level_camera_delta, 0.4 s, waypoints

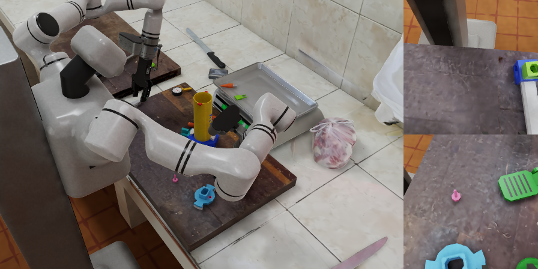R 60 903 811, -34 90 27, 60 -1 80, 46. L -212 882 1141, -22 93 -28, -68 6 73, 38. Camera 1010, 0 68 73, 100 0 0

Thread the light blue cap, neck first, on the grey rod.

R497522436488478483499 L455549542486497523499
